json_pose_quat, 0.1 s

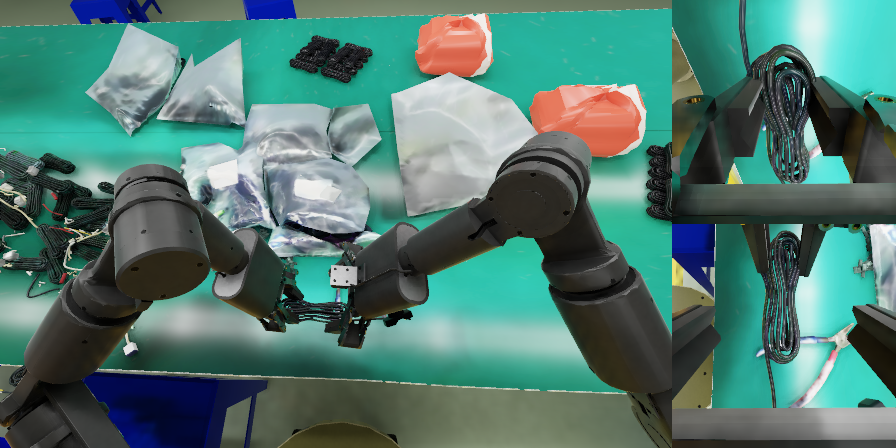R 435 11 144, 0 50 -87, 100 -1 0, 78. L 435 85 93, -3 -21 -98, 100 -10 -1, 29. Camera 297 -23 635, 50 6 -86, 4 -100 -4
{"right": {"position": [0.435, 0.011, 0.144], "rotation": [0.182, -0.687, -0.680, -0.181], "gripper": 0.078}, "left": {"position": [0.435, 0.085, 0.093], "rotation": [0.067, 0.737, 0.668, -0.079], "gripper": 0.029}}

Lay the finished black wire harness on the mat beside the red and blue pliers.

{"right": {"position": [0.436, 0.009, 0.143], "rotation": [0.180, -0.688, -0.680, -0.181]}, "left": {"position": [0.437, 0.089, 0.117], "rotation": [0.068, 0.736, 0.669, -0.077], "gripper": 0.000}}
